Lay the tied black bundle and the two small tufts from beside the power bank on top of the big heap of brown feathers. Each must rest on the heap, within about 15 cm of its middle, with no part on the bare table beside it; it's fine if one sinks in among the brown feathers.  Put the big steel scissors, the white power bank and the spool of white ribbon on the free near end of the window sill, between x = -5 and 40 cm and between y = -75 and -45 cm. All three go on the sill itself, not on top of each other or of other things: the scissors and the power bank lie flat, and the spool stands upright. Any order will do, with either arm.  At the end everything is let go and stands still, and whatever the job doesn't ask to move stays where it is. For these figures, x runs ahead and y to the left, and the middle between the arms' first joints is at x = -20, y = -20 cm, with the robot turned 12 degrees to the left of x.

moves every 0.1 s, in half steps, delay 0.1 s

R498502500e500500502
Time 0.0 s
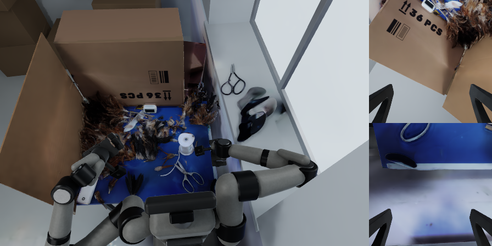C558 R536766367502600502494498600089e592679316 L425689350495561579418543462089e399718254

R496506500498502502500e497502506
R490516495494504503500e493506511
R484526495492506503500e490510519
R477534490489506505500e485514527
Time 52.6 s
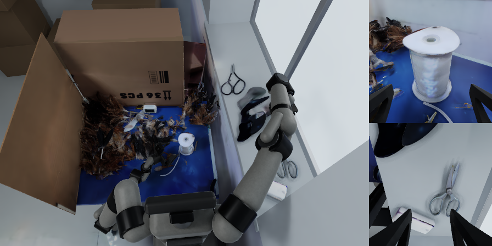C558 R601718391501600491599500513044e562650326 L481795395580518557557501418088e418749292

L557518535
L553508533
L549506533
L549508531
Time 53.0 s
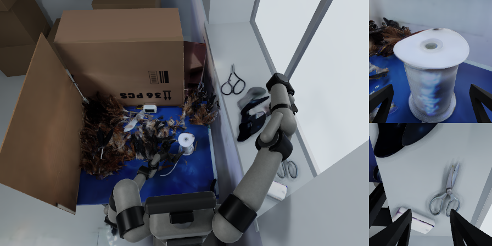C558 R601718391501600491599500513044e562650326 L490798402580517558558501419088e426752297

L552508529
L552508529
L533504517
L516498505
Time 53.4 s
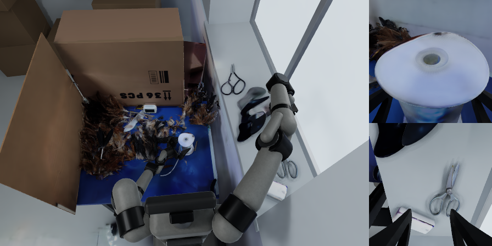C558 R601718391501600491599500513044e562650326 L499799407580517557558500419088e433753303

L502500500498500500460
L500502498498500500460
L500504496498500502460
L500504496500500502460
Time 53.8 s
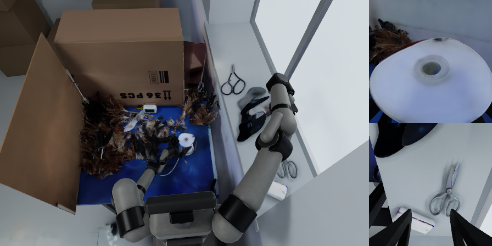C558 R601718391501600491599500513044e562650326 L500799407580517557558500419077e434753303

L500504496500500500460
hold
hold
hold
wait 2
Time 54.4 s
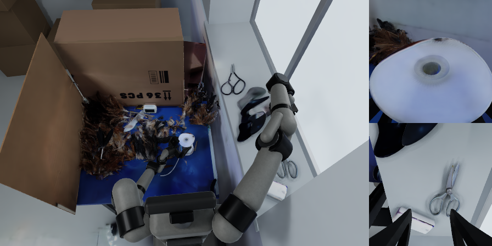C558 R601718391501600491599500513044e562650326 L500799407580518557558500418077e433753303

hold
L506452499
L511404495
L519370492
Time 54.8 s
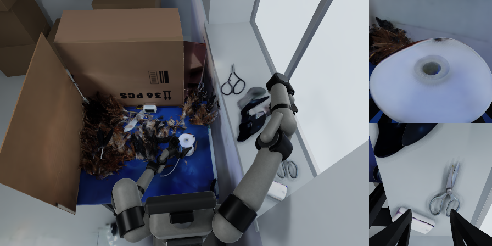C558 R601718391501600491599500513044e562650326 L501794404581520556557498418077e430752302

L520364496
L534372485504502500490e473488491
L547382472502506500490e486494495
L564388464502510500490
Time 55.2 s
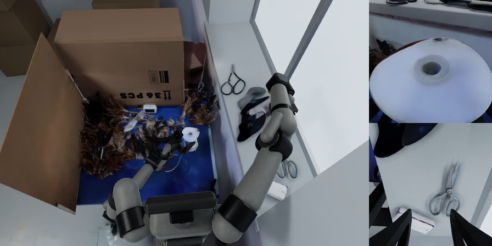C558 R601718391501600491599500513044e562650326 L508769401581519555556500417077e423749300

L575394455500514498490
L583398453502516498490
L587398454504514498490
L597404451504514498490
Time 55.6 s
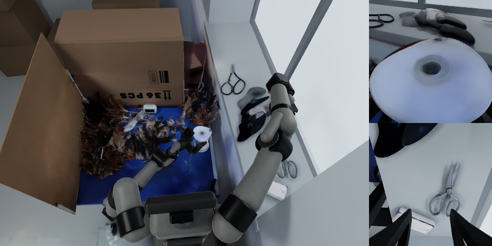C558 R601718391501600491599500513044e562650326 L524753390587521546547498412077e424748303

L599406451506514497490
L605416456506514497490e563506540
L610424458506514497490e575506541
L620438463504514496490
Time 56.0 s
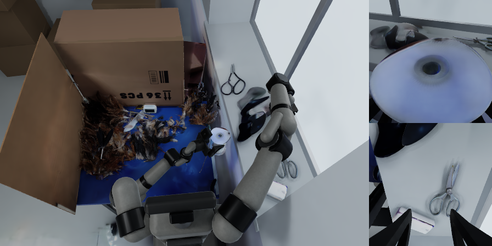C558 R601718391501600491599500513044e562650326 L545740379591519536537498407077e434748310

L623452469504514498490
L626470480502512498490
L630476480502512498490
L630480482504512496490
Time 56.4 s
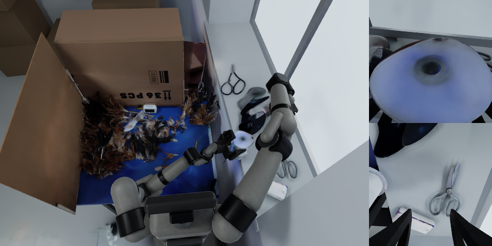C558 R601718391501600491599500513044e562650326 L571739372594521526527498404077e451747318

L628478482505512494490
L597494489505510494490
L569510492503506494490
L534524499
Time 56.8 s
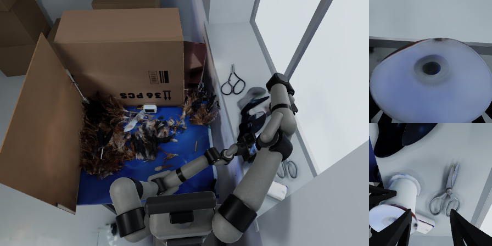C558 R601718391501600491599500513044e562650326 L591742369596519521521500402077e466744321

L516526499
L506512501
L504510500
L502504500
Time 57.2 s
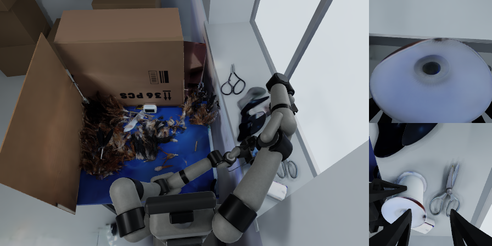C558 R601718391501600491599500513044e562650326 L592746369596518521521500402077e468744320

hold
hold
hold
hold
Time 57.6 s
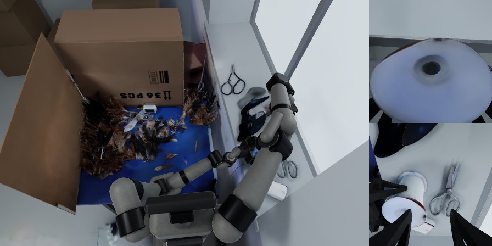C558 R601718391501600491599500513044e562650326 L592746369596518521521500402077e468744320

hold
hold
L502500502500500500514
L502500502500500500513
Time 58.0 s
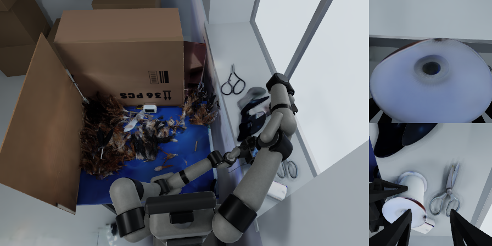C558 R601718391501600491599500513044e562650326 L592746369596518520520500402077e468744320

L500500502500498500513
L498498502500498500505
L498496504
hold
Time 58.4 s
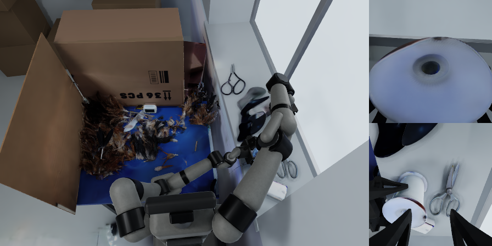C558 R601718391501600491599500513044e562650326 L593746369596518520520499402088e467745320

L472498495
L445500489
L427506487
L425516489
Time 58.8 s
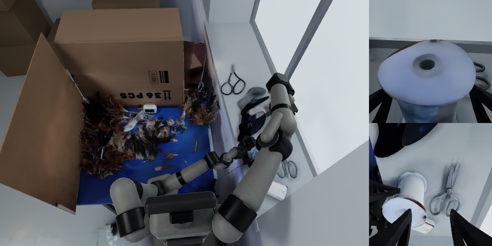C558 R601718391501600491599500513044e562650326 L583745366597517519520500402088e459747318

L425510491
L427504491
L454504496
L480506502
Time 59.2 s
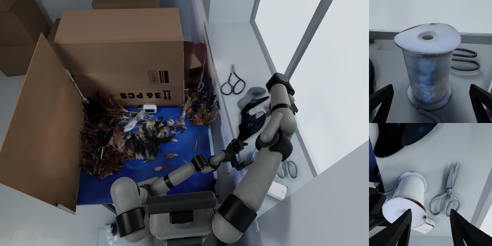C558 R601718391501600491599500513044e562650326 L572746364596518520520500402088e450748315

hold
hold
hold
hold
hold
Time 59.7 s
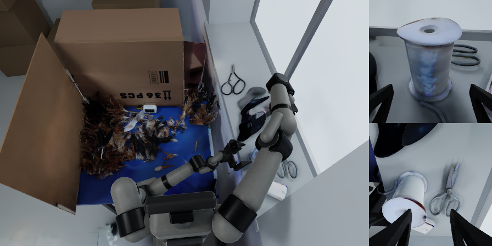C558 R601718391501600491599500513044e562650326 L572747364596518520520500402088e449748315

hold
hold
hold
hold
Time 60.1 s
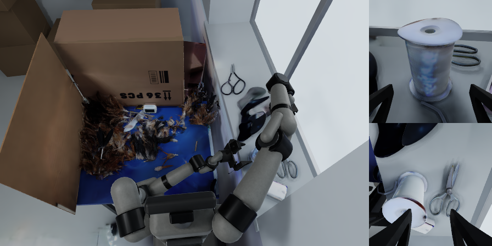C558 R601718391501600491599500513044e562650326 L572747364596518520520500402088e449748315

hold
hold
hold
hold
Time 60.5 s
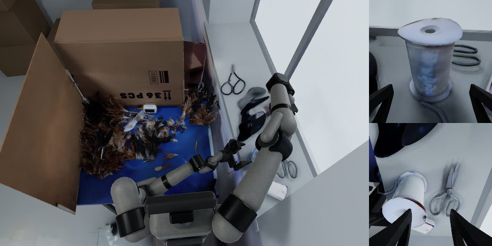C558 R601718391501600491599500513044e562650326 L572747364596518520520500402088e449748315

hold
hold
hold
hold
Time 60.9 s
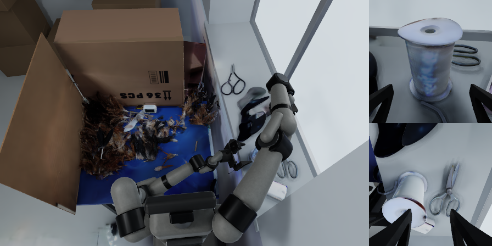C558 R601718391501600491599500513044e562650326 L572747364596518520520500402088e449748315

done
